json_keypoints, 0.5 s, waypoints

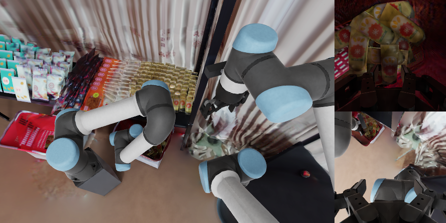R 108 -204 876, -3 -1 -100, 37 -93 0, 85. L 202 100 202, 1 -11 -99, -75 -66 7, 42. Camera -193 -31 1397, 50 0 -87, 4 -100 2
{"right": {"points": [111.7, -202.1, 995.9, 89.0, -154.8, 876.0, 127.5, -252.3, 876.0]}, "left": {"points": [200.5, 112.9, 321.5, 178.7, 79.4, 204.3, 224.7, 120.3, 200.3]}}

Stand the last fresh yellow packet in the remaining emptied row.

{"right": {"points": [111.6, -202.2, 996.0, 89.1, -154.8, 876.0, 127.6, -252.3, 876.1]}, "left": {"points": [201.0, 107.8, 294.8, 179.8, 75.5, 177.1, 225.5, 116.7, 173.7]}}
